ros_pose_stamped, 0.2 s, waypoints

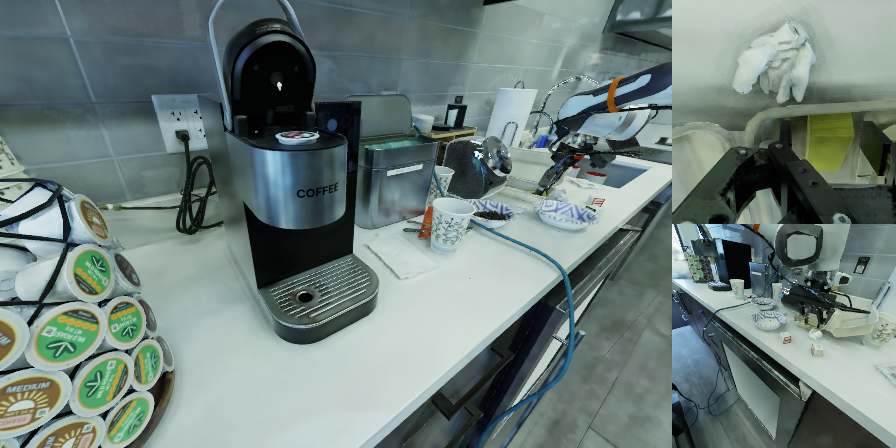R 680 -454 22, 21 2 -98, -8 100 0, 54. Camera 349 620 361, 73 -49 -48, -55 -84 2
pose: {position: {x: 0.6797, y: -0.4543, z: 0.0216}, orientation: {x: -0.038, y: 0.994, z: 0.005, w: 0.104}}
gripper: {position: 0.0542}

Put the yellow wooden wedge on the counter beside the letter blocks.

pose: {position: {x: 0.6827, y: -0.4526, z: 0.0205}, orientation: {x: -0.047, y: 0.992, z: 0.007, w: 0.120}}
gripper: {position: 0.0537}
